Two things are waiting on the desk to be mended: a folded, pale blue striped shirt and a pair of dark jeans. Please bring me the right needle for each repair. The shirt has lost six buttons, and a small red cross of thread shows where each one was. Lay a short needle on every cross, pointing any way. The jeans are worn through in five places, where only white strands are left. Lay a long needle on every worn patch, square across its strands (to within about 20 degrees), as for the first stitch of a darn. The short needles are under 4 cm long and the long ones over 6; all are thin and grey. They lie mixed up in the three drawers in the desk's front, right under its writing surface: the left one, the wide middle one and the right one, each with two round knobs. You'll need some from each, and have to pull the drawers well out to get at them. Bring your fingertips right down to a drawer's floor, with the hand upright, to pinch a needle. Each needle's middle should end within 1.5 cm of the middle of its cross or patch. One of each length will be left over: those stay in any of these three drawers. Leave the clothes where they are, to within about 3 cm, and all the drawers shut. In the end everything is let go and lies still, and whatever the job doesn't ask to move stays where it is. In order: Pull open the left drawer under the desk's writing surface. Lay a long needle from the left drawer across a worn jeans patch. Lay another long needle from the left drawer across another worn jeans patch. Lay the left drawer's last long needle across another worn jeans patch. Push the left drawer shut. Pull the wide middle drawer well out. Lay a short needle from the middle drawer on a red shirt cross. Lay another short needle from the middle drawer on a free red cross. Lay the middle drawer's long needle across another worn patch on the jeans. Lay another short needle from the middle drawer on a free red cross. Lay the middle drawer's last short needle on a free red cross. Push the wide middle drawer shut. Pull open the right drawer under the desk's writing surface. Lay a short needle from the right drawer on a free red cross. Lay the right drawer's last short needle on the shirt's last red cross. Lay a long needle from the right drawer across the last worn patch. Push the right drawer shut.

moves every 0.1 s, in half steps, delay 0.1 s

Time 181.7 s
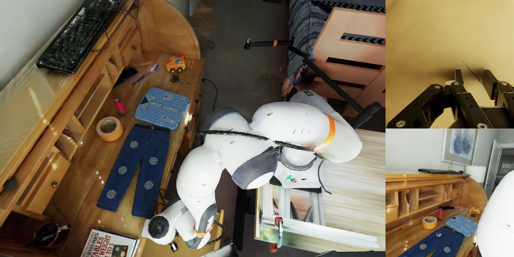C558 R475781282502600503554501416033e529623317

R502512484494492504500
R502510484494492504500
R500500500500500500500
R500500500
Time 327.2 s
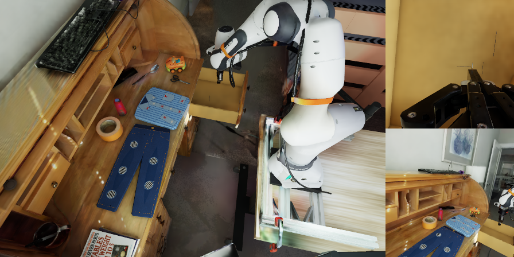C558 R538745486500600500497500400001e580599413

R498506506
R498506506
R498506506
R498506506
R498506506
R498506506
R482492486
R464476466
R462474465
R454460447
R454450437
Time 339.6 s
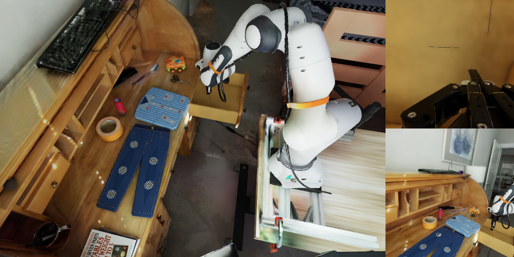C558 R523752477500600504497504400001e568605411

R523438458492502499499
R522466457491502501499
R518476460491500501499
R514474465491500501499
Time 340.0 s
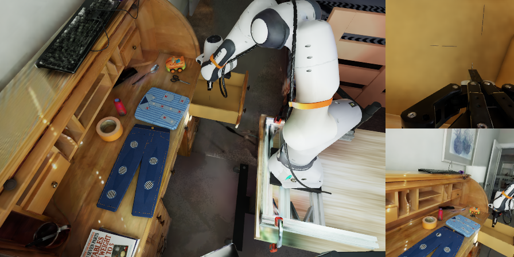C558 R524748475500600503496503400001e570599408

R510472474494500500499
R509472484
R506480491
R502490494
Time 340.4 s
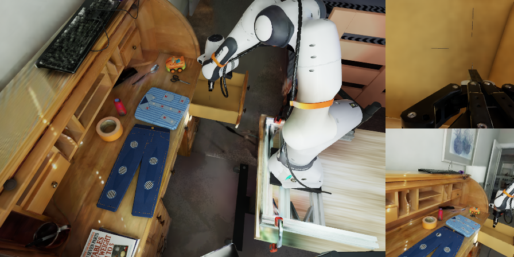C558 R525745471500600500495500400001e572596407

hold
R499508502
R499508504
R498508506
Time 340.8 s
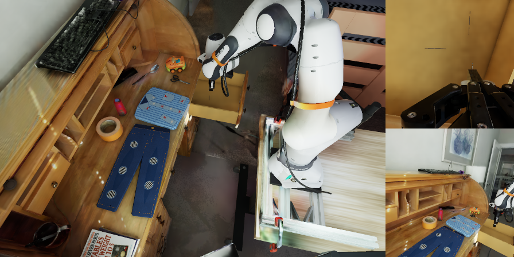C558 R526744470500600500496500400001e572595406

R497508507
R497508507
R497508507
R497508507
R497506507
R497504507
R497502507
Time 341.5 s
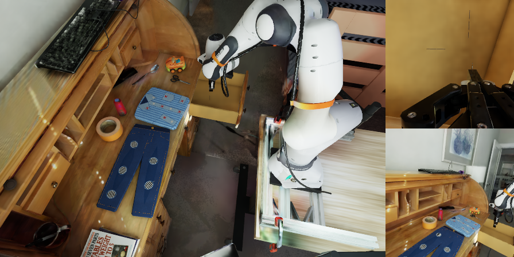C558 R526745471501600499496499400001e572595406

R498502506
R499500504
hold
hold
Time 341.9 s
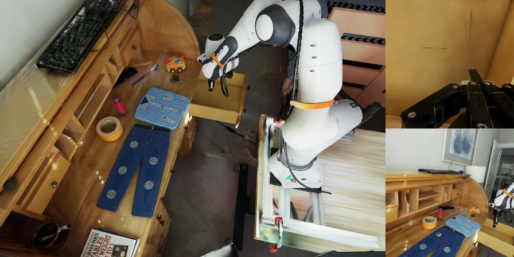C558 R525745471500600500496500400001e572596406

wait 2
R486478475
R470456451
R455436428
R450416409
R452408399
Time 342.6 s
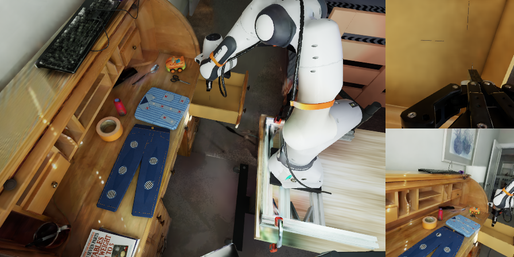C558 R519741467499600500499500400001e571593403

R455406396
R453418408499506497499
R446432420499506497499
R438452441499506497499
